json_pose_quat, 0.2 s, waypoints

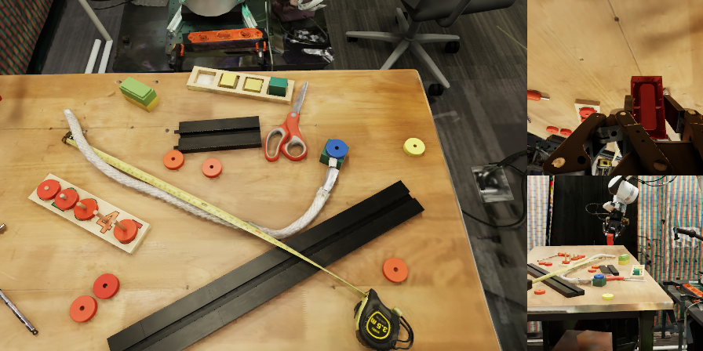R 469 -364 95, 28 49 -83, -92 39 -8, 32. Camera 892 125 541, -46 1 -89, 3 100 -1
{"arm": {"position": [0.469, -0.364, 0.095], "rotation": [0.263, -0.538, 0.791, 0.128], "gripper": 0.032}}

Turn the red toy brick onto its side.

{"arm": {"position": [0.468, -0.384, 0.061], "rotation": [0.370, -0.467, 0.774, 0.213], "gripper": 0.000}}
